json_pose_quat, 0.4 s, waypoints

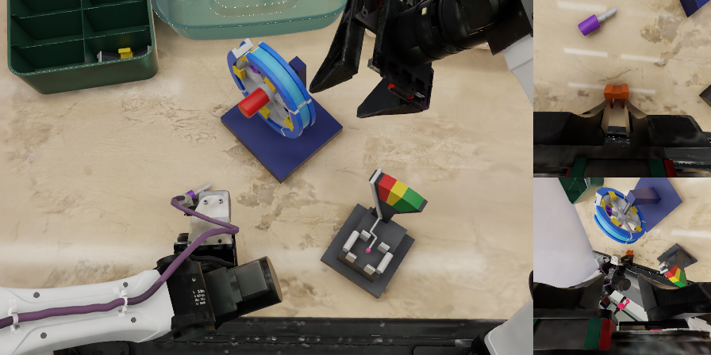R 297 -80 295, 16 58 -80, -12 -79 -60, 70. L 141 87 18, 57 4 -82, 7 -100 1, 26. Camera -2 -2 848, 33 1 -94, 1 -100 -1
{"right": {"position": [0.297, -0.080, 0.295], "rotation": [0.313, -0.945, 0.080, -0.057], "gripper": 0.070}, "left": {"position": [0.141, 0.087, 0.018], "rotation": [0.009, -0.954, -0.036, -0.297], "gripper": 0.026}}

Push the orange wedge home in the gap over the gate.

{"right": {"rotation": [0.313, -0.945, 0.079, -0.057], "gripper": 0.071}, "left": {"position": [0.132, 0.100, 0.033], "rotation": [0.037, -0.958, -0.028, -0.281], "gripper": 0.012}}
